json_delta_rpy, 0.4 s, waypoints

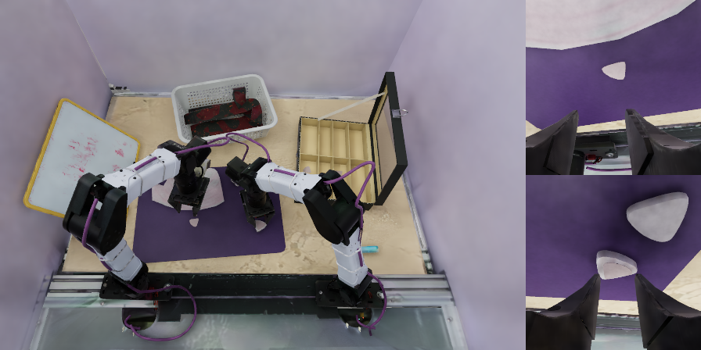R 212 -39 30, 0 -4 -100, 31 -95 4, 34. L 222 182 76, -2 1 -100, -16 -99 -1, 44. Camera -158 -18 990, 49 -2 -87, 3 -100 4

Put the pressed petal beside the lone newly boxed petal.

{"right": {"position": {"x": -1.6, "y": -1.0, "z": -9.8}, "rotation": {"roll": -0.2, "pitch": 0.5, "yaw": 0.4}}, "left": {"position": {"x": 0.0, "y": 0.1, "z": 0.2}, "rotation": {"roll": -0.1, "pitch": 0.1, "yaw": 0.2}}}
